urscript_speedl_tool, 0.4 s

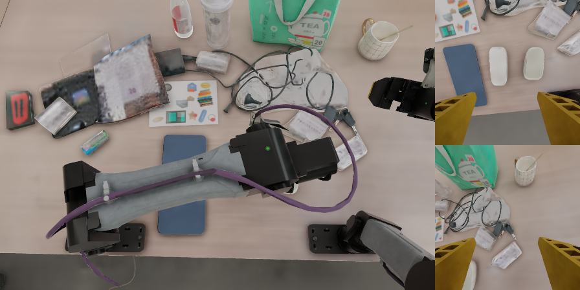R 387 550 302, -6 78 63, 98 17 -13, 92. L 67 568 139, 3 96 28, 99 1 -14, 90. Camera 752, -2 95 32, 100 2 0

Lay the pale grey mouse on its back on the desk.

speedl(in_tool([0.000, 0.000, 0.000, 0.00, 0.00, 0.00]), a=5) # right
rq_move(1) # right
speedl(in_tool([0.001, -0.002, 0.001, -0.01, 0.00, -0.01]), a=5) # left
rq_move(9) # left
